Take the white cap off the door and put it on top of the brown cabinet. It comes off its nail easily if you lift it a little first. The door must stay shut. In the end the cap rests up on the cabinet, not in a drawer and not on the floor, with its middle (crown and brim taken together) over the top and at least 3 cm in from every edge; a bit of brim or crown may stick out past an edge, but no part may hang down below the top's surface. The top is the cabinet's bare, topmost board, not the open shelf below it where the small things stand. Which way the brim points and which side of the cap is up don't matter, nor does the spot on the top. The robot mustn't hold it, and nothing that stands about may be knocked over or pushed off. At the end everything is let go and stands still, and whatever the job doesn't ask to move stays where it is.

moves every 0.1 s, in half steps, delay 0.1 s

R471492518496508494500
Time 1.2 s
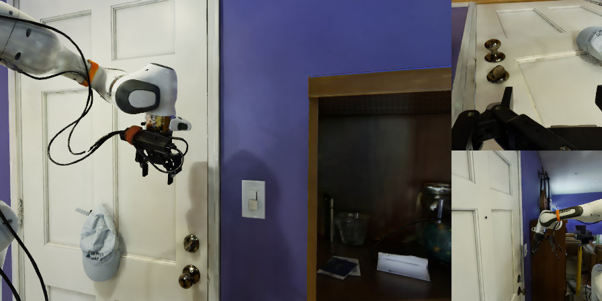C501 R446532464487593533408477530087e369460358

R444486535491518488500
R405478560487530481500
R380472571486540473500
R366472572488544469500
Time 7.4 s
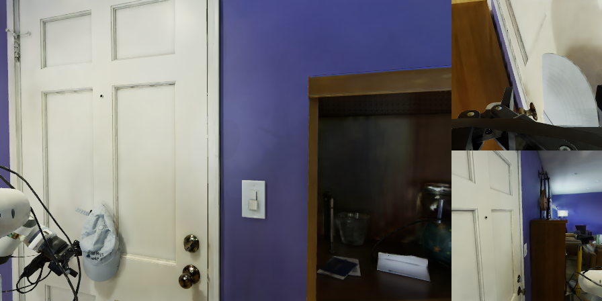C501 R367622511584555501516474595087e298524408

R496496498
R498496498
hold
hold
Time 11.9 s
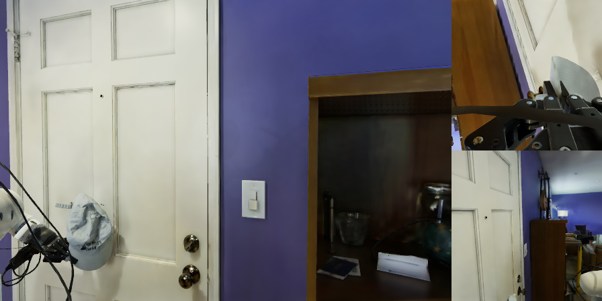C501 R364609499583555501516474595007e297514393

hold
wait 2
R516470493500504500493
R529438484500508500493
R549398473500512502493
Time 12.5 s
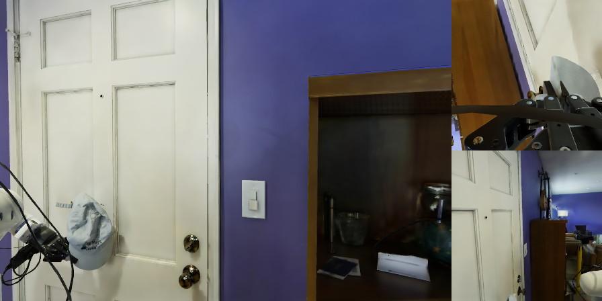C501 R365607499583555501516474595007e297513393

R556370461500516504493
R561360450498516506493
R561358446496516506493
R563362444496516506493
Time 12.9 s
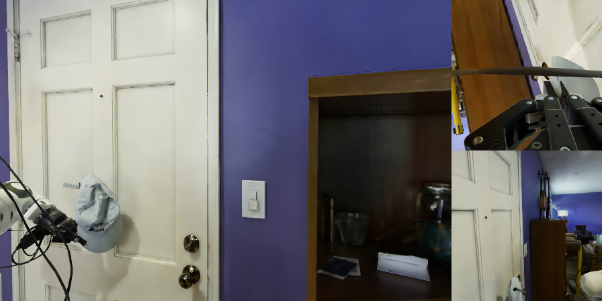C501 R375588495583555494524474594007e299506390

R563366446496516506493
R563366448494514506493
R563366450494512506493
R563364450494512506493
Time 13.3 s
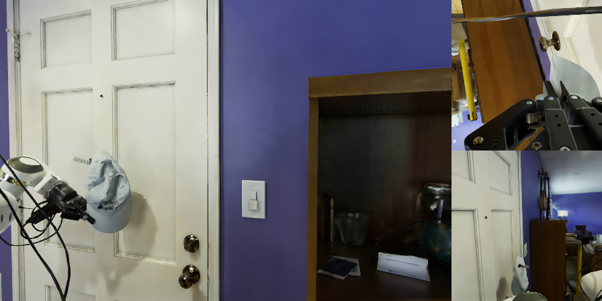C501 R387566487581557485533477592007e303498385

R563364450494512506493
R563366452494510504493
R563366452492508504493
R565366452490508505493
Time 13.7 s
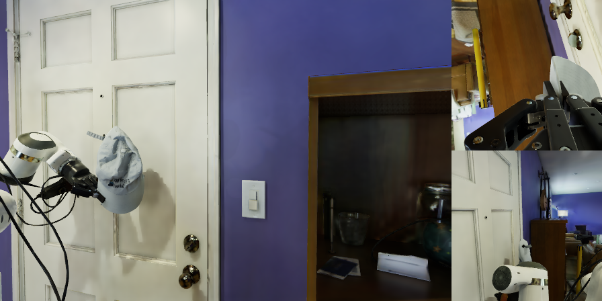C501 R400546479578558476541483590007e307492383

R565364452490506505493
R565362454488506505493
R568362456488504505493
R572362456486504505493
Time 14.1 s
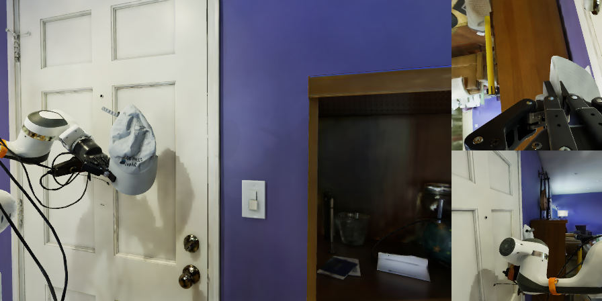C501 R414527469575559468545491589007e310488383

R576362456484504505493
R579364453482502507493
R581364453480500507493
R583368451478498507493
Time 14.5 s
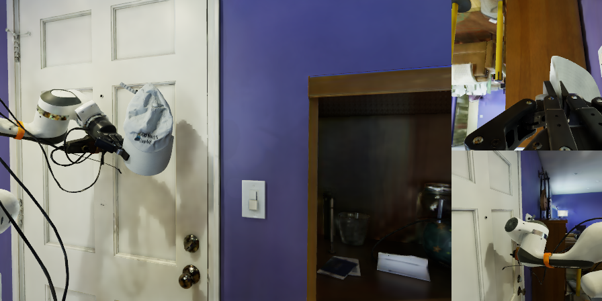C501 R428510459571558460548501588007e314483386

R583370449476498507493
R587376445475496510493
R589378443473494510493
R593382440471490512493
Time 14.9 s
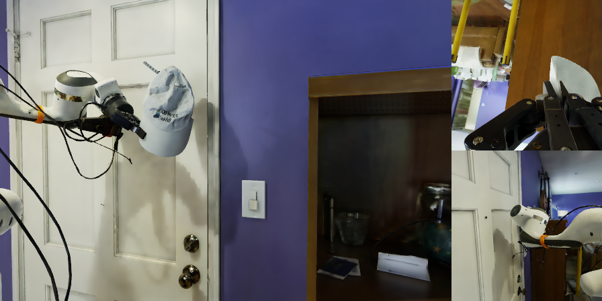C501 R447492446568555451547519586007e322476391

R595384438469490512493
R597386440467488512493
R599386442467488510493
R603386444467486510493
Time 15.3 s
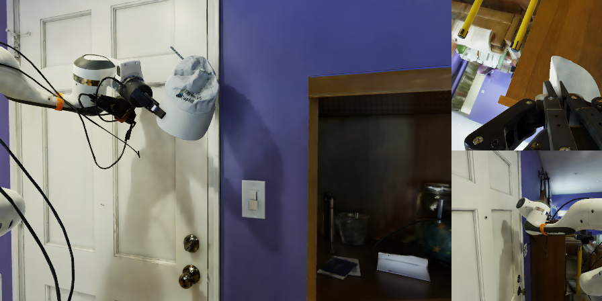C501 R463480432565550443541540582007e331470393

R609386446467484510493
R613386447467484510493
R615386447467484510493
R617388449465486512493
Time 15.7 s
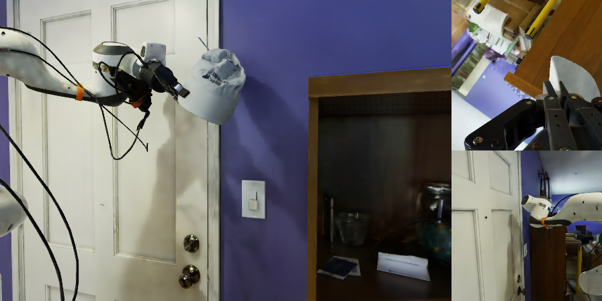C501 R479470421563545437534557575007e341465395

R619388449465486512493
R623390451463486512493
R627390452463486512493
R629394452463486512493
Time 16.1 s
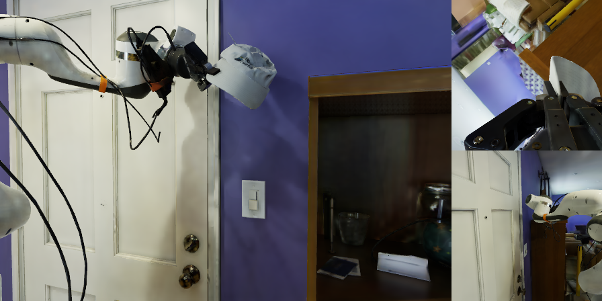C501 R501458407561536430523577559007e358460396

R632394454463486512493
R634398456461486514493
R636400458459486514493
R640404462459486516493
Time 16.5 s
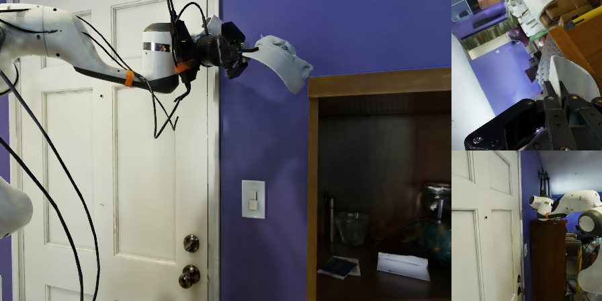C501 R519451396561527425513590542007e373458394

R642408464459486516493
R644412462461488516493
R644416460461488518493
R646424459465488518493
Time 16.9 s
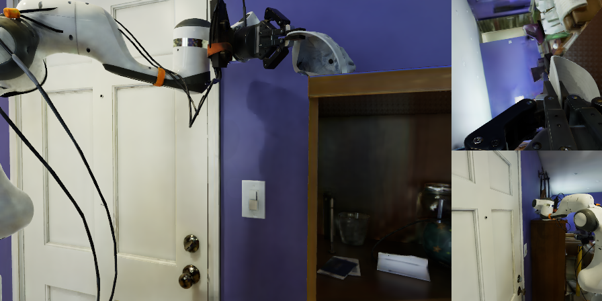C501 R541446386561515422499598518007e394460389

R646430459469488520493
R636442466477490517493
R627450473483490517493
R599456486491492513493
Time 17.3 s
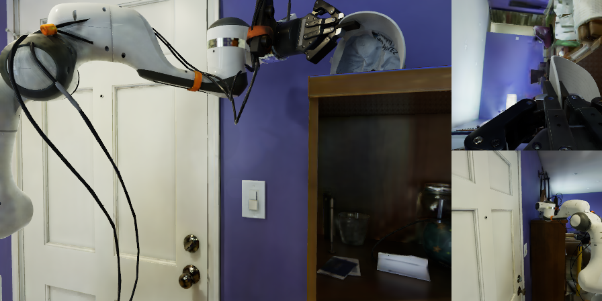C501 R563445375561509421484599499007e414467385

R576462498497492510493
R552474507502492508492
R539480512504492506492
R523482517506492504492
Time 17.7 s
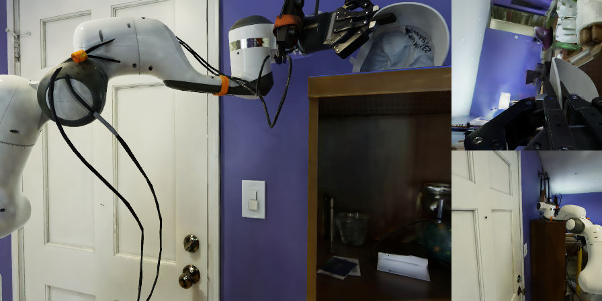C501 R575444371561509421478597494008e427476386

R513482521504492502492
R507482524504494500492
R504482526504494500492
R502482526504494500492
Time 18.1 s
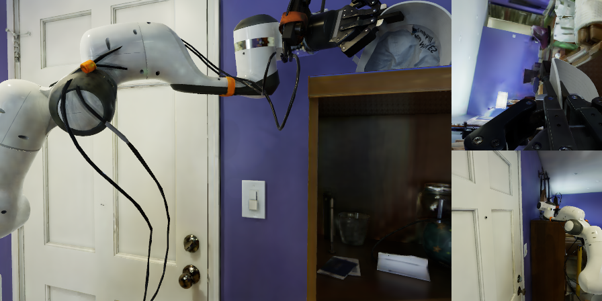C501 R577444370561511422477597495008e430480386

R499484524504494500492
R497484524504494500492
R497484524504494500492
R497484524504494500492
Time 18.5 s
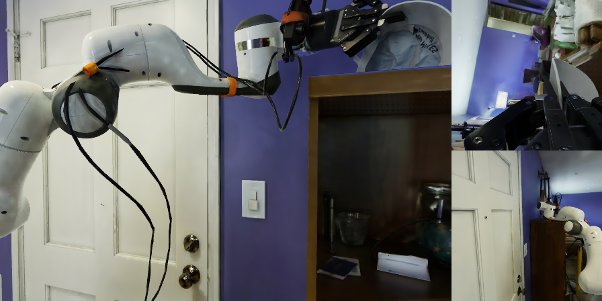C501 R578444370561511422476597495008e431480387

R495484524504494500492
R495484524504494500492
R495484524504494500492
R495484524504494500492
R493488524504494500540
R490492527504494502540
R483502525506494508540
R471494522511494509540
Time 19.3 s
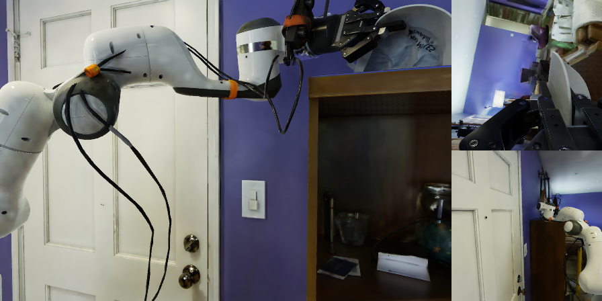C501 R579448371561512422474596494022e432481387

R455484517513496511540
R443478515513498513540
R433478516511498515540
R427480518511498515535
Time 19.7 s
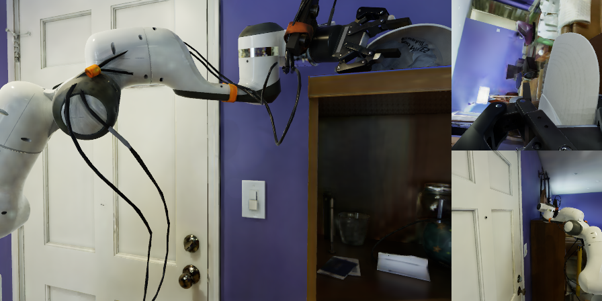C501 R579455371560521423465593498057e431481386

R419478521511498513526
R413474523511498513517
R399466528509498512508
R388460533509498512500
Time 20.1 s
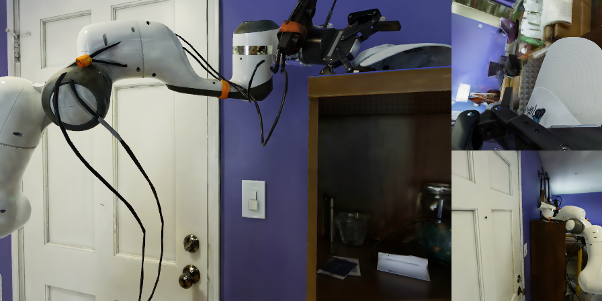C501 R574460372558531424455589502087e427477385

R372450538507498510500
R366446538506498506500
R376444535504500504500
R384444531
